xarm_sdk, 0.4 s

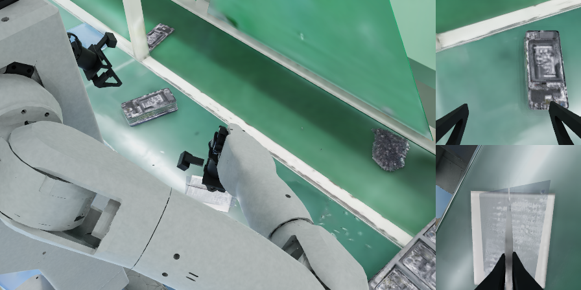R 367 -130 36, -12 18 -98, 84 54 -1, 7. L 409 330 130, 58 -21 -79, -33 -94 0, 89. Camera -64 -564 997, 45 43 -78, 69 -72 0
right.set_servo_cartesian([367.2, -129.6, 36.0, -179.6, -12.3, 122.5])
right.set_gripper_position(67)
left.set_servo_cartesian([408.8, 330.4, 129.9, 179.7, -37.7, -19.2])
left.set_gripper_position(840)

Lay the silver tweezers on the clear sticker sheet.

right.set_servo_cartesian([365.0, -126.1, 25.2, -179.8, -12.1, 121.3])
right.set_gripper_position(0)
left.set_servo_cartesian([409.9, 333.1, 130.5, 179.4, -37.4, -19.1])
left.set_gripper_position(846)
